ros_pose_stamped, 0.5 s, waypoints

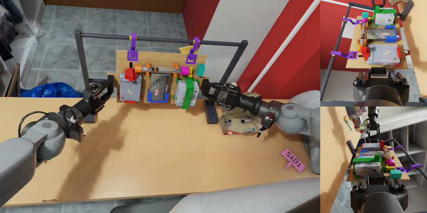R 495 -114 215, 54 84 -11, 25 -3 97, 46. L 526 227 217, 74 -64 -20, -24 2 -97, 46. Camera 15 232 873, 53 -20 -83, -16 -98 14
right_pose: {position: {x: 0.4953, y: -0.1142, z: 0.2151}, orientation: {x: 0.290, y: 0.687, z: 0.657, w: 0.115}}
right_gripper: {position: 0.0460}
left_pose: {position: {x: 0.5264, y: 0.2267, z: 0.2168}, orientation: {x: -0.372, y: 0.678, z: -0.594, w: 0.220}}
left_gripper: {position: 0.0461}

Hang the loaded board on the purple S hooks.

right_pose: {position: {x: 0.5050, y: -0.1150, z: 0.2047}, orientation: {x: 0.256, y: 0.687, z: 0.665, w: 0.146}}
right_gripper: {position: 0.0297}
left_pose: {position: {x: 0.5348, y: 0.2255, z: 0.2066}, orientation: {x: -0.344, y: 0.668, z: -0.611, w: 0.249}}
left_gripper: {position: 0.0301}
